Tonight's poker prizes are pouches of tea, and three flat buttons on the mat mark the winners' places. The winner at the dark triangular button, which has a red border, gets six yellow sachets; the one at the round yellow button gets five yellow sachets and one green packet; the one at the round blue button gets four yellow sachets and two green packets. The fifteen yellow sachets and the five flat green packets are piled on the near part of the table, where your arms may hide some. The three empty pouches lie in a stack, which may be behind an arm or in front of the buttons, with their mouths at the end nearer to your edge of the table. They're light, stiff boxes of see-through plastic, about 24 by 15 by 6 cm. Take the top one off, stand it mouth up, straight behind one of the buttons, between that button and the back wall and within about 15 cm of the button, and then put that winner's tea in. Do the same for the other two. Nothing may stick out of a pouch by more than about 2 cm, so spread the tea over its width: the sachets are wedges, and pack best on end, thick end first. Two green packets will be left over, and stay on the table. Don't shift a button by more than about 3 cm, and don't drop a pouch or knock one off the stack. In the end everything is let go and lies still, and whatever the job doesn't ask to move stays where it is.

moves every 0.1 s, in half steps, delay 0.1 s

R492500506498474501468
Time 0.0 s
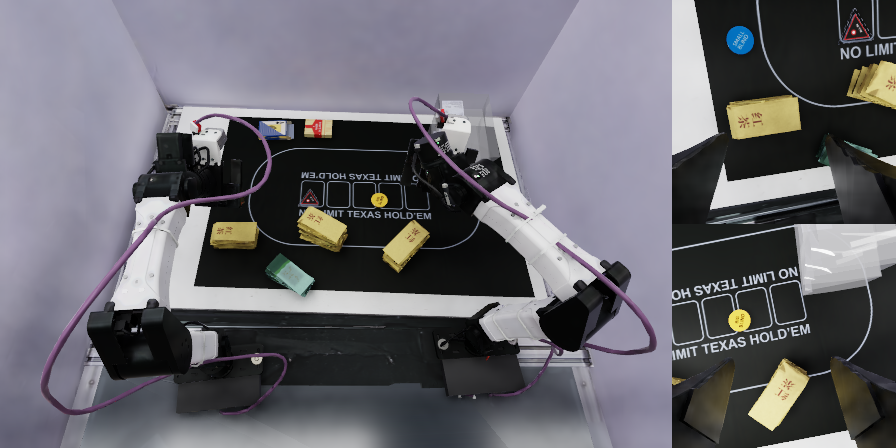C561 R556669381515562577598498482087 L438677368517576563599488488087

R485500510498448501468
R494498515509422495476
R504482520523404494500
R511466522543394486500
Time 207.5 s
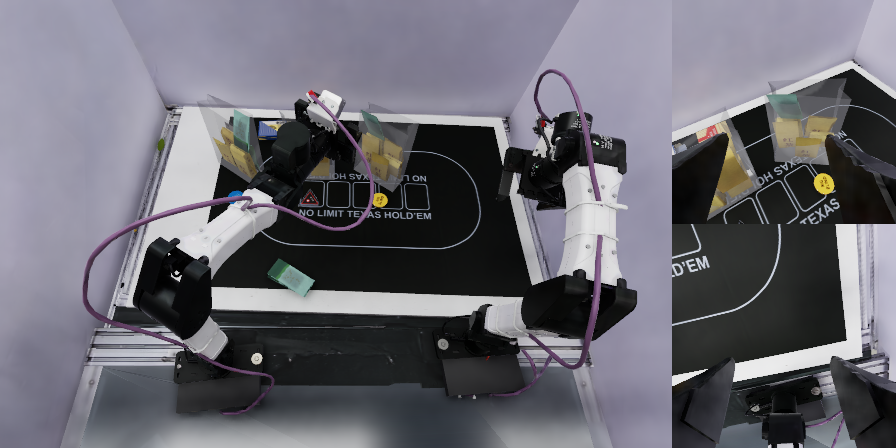C561 R604671366510592539598499479086 L504649396552500585585500448086

hold
hold
hold
hold
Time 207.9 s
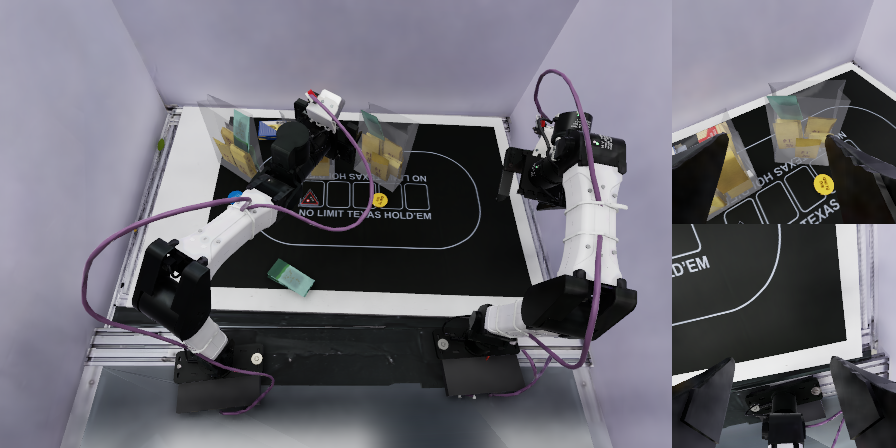C561 R604671366510592539598499479086 L504649396552499585585500448086

hold
hold
hold
hold
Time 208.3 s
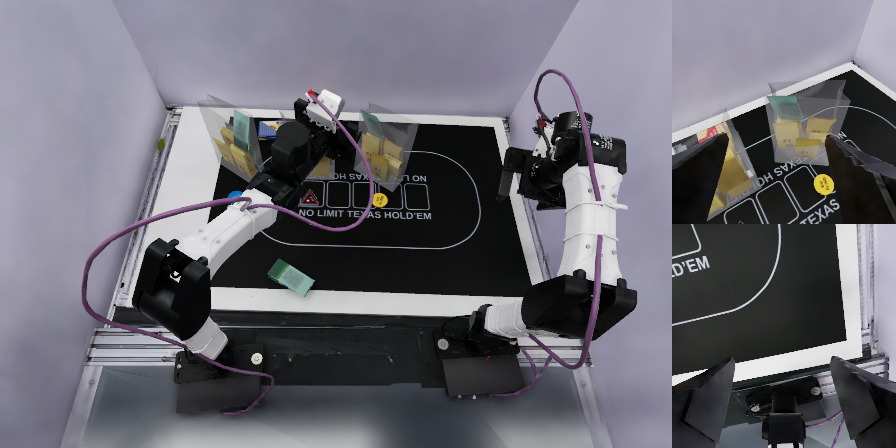C561 R604671366510592539598499479086 L504649396552499585585500448086

hold
hold
hold
hold
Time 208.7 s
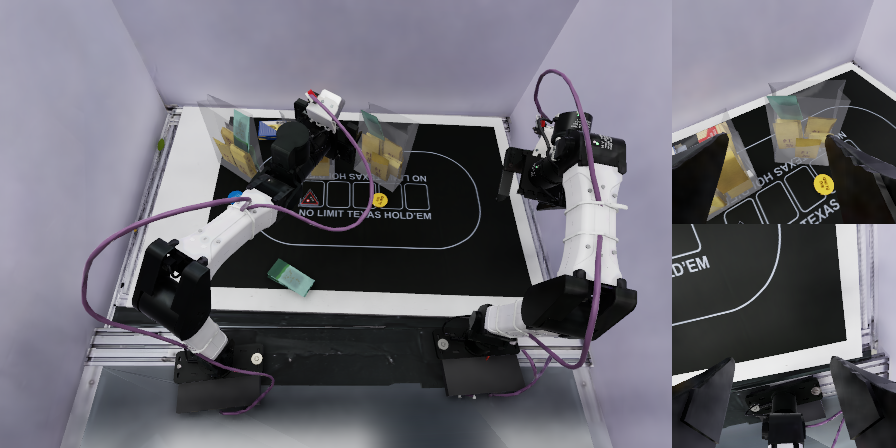C561 R604671366510592539598499479086 L504649396552499585585500448086

hold
hold
hold
hold
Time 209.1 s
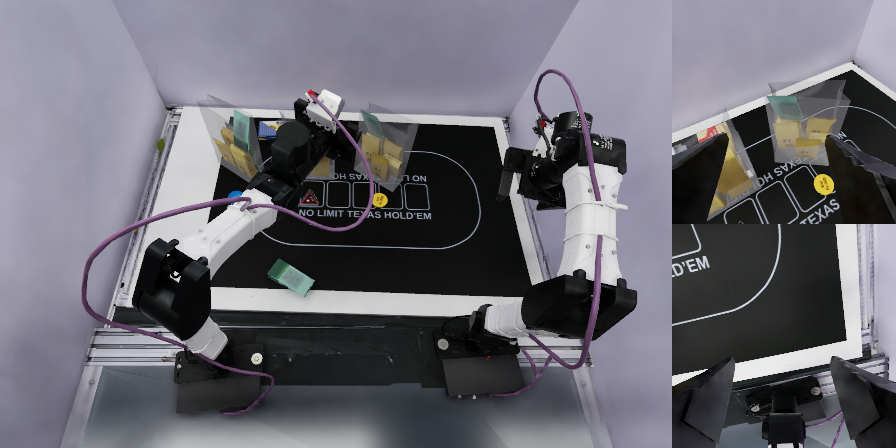C561 R604671366510592539598499479086 L504649396552499585585500448086

done
